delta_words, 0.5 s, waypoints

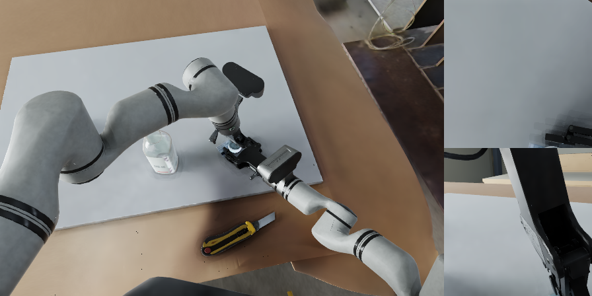R 37 675 346, -61 34 72, 76 1 65, 51. L 37 646 348, 18 96 21, 77 0 -64, 10. Camera 708, 0 89 45, 100 0 0

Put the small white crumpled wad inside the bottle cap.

R right 0 tipaway 0 open 1 L left 2 down 6 tipaway 0 open 10
